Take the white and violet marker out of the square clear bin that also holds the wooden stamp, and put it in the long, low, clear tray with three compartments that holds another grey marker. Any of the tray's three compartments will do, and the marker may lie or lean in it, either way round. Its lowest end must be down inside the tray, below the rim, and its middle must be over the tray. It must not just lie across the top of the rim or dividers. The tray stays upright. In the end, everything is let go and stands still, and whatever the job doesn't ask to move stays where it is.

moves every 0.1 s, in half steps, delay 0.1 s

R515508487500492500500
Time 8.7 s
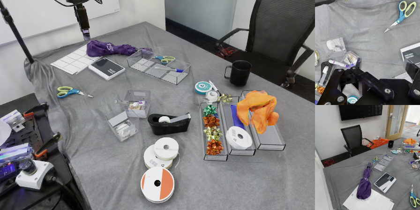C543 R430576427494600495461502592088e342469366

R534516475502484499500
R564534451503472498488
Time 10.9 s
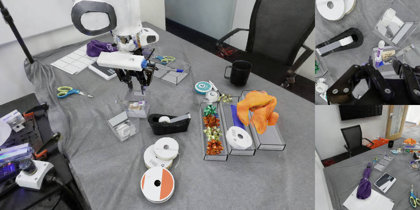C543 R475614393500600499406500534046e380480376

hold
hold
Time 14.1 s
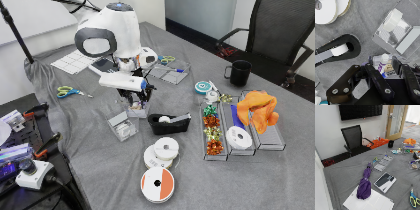C543 R472630390500600500406500534046e387485378

hold
hold
R502500499500498500460
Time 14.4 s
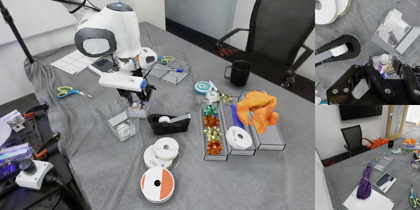C543 R472630390500600500406500534046e387485378

R502500499500498500460
R502500499500498500460
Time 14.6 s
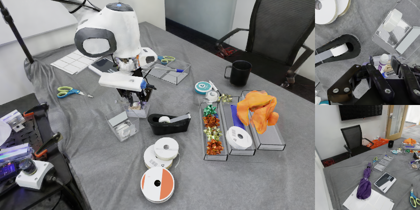C543 R472630390500600500406500534027e387485378

R501500502500500500468
R501500502500500500478
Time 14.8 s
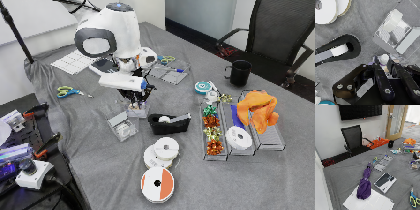C543 R472630390500600500406500534015e387485378

R501500502500500500485
R501500502500500500485
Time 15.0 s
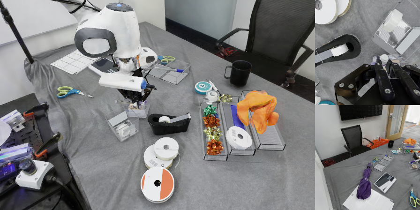C543 R472630390500600500406500534015e387485378

R501500502500500500485
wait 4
R502478499
R499456496
R497414492
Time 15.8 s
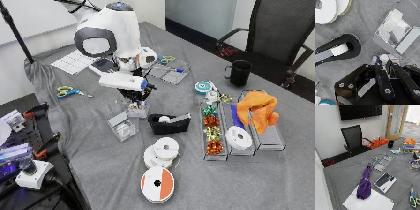C543 R473628391501600500406501534015e386484377

R493380486
R491350501499488503490
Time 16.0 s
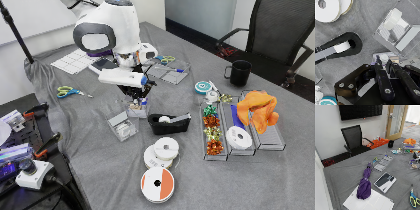C543 R473622391501600501406501534015e383482376

R490336517498474504490
R495374567498460504490
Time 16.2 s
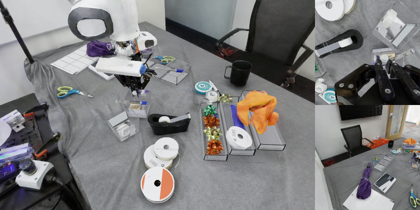C543 R473610392501600502404500530015e377478374

R500418614498450504490
R507468648497444502490
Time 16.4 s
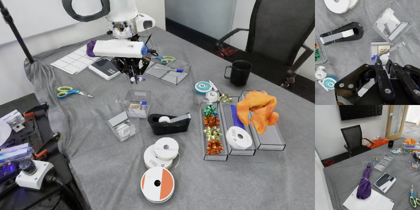C543 R473600399501600504402501519015e372476374

R514500665495442503490
R522514667495440503490
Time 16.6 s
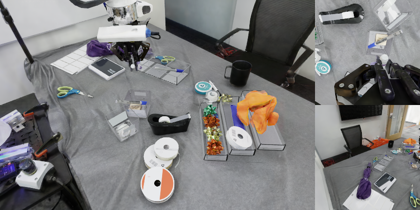C543 R472598413501600505400501504015e372477376

R531520663495442506490
R538520661493442505490
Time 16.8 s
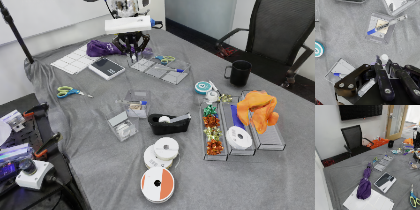C543 R472598427500600506401501488015e375479380

R542518660495442503490
R543518662495442503490
